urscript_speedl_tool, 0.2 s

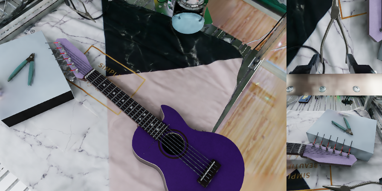R -211 623 705, 22 95 -21, -71 0 -71, 48. Camera 758, 5 88 47, 100 -6 0

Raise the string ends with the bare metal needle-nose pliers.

speedl(in_tool([-0.040, 0.057, -0.016, 0.03, -0.10, -0.08]), a=5)
rq_move(197)
